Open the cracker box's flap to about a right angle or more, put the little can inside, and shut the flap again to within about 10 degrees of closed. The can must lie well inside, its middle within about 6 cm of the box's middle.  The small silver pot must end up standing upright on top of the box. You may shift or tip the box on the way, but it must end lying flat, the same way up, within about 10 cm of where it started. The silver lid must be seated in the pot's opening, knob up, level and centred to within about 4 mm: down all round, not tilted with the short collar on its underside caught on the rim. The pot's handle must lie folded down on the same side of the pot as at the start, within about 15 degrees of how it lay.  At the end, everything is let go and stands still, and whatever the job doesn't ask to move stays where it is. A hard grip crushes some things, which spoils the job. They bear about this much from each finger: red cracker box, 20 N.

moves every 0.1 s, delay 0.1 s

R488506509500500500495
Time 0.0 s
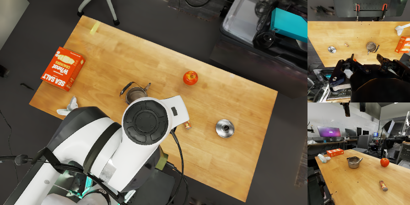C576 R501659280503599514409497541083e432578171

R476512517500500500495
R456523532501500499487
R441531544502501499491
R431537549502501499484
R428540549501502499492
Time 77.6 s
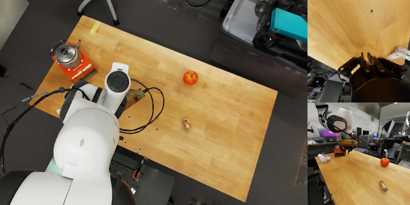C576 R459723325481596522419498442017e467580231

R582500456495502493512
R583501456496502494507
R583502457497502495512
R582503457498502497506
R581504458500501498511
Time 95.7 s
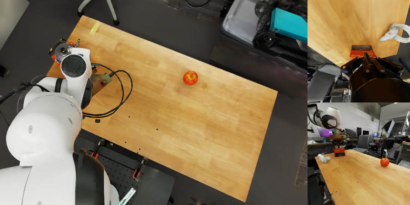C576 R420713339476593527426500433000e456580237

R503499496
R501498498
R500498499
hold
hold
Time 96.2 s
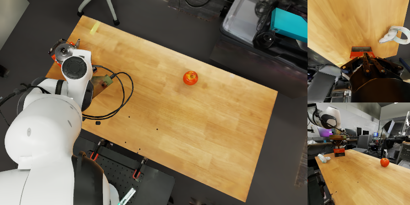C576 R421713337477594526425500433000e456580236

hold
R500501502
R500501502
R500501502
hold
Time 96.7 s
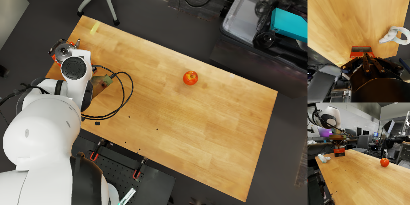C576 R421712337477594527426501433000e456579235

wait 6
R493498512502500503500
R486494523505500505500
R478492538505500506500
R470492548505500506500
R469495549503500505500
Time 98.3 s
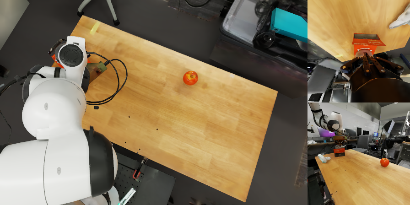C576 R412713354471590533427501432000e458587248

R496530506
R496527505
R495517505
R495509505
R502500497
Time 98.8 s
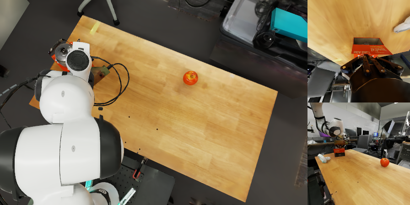C576 R412723355470590532426500432000e460592254

R510495489
R519495479
R525496470
R526506467
R524514467
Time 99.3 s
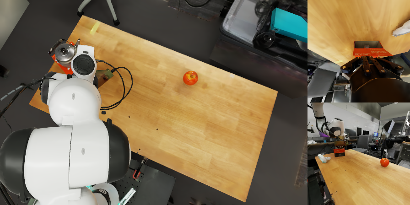C576 R417724351469589533425499434000e464592253

R515524474
R507531481
R497535494
R491539503
R485532511
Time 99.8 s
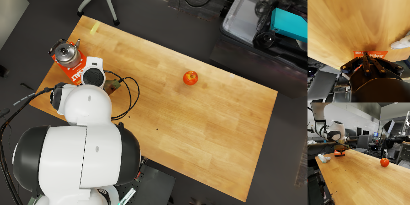C576 R423733343471590532425500434000e468594253

R482525517
R482516521
R483510522
R488505517
R492503512
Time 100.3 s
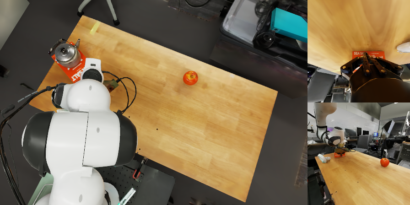C576 R419741346471590532426500433000e466601261

R495502507
R496502505
R496501504
R496501504
R496501503
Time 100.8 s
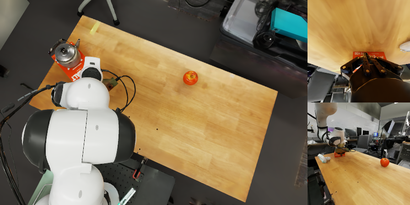C576 R418742348471590533426500433000e465602262

R497501502
R498501500
hold
hold
hold
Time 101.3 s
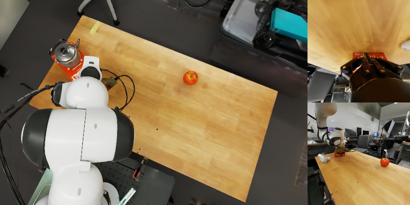C576 R417742349471590533426500433000e464602262

R507493491
R515487484
R521472476498500498514
R525458470496500496512
R523439469494499493534
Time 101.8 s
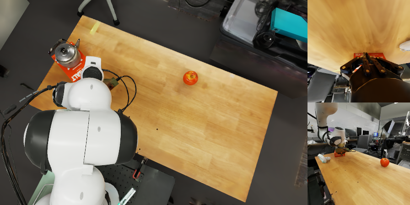C576 R420740348470590532425499434007e465600260

R520425469491499490524
R517425470491500489540
R516430471491500489532
R513446473493501491530
R511461476495501493521
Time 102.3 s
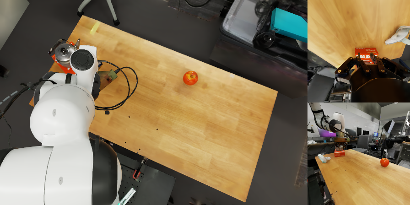C576 R425717343478595522426499432044e459584243

R509479481497501496512
R506490484498501498500
R504497487
R502499490
R502499491
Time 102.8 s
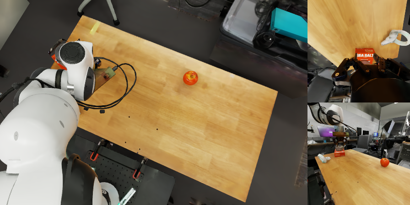C576 R427710340483597519426500432061e453579235

R501498492
R501498493
R501497495
R501498497
R501499499
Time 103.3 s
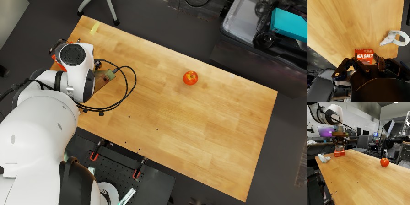C576 R427710338483597519425499434061e453578234

hold
hold
hold
hold
hold
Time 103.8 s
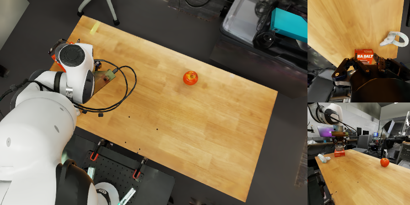C576 R427709337483597519426500433061e452578233

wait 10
R500499502
R500499502
hold
hold
hold
hold
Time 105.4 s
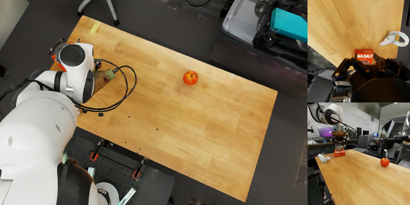C576 R427709338483597519426500433061e452578233

hold
hold
hold
hold
hold
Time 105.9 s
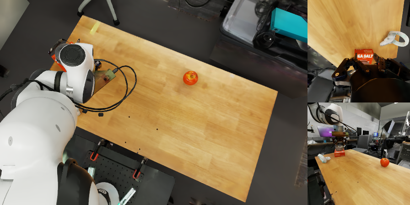C576 R427709338483597519426500433061e453578233

hold
hold
hold
hold
hold
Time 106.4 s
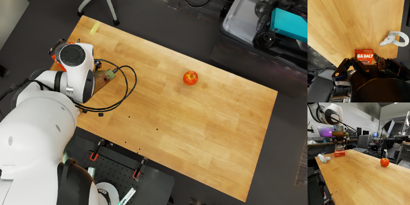C576 R427709338483597519426500433061e453578233

done
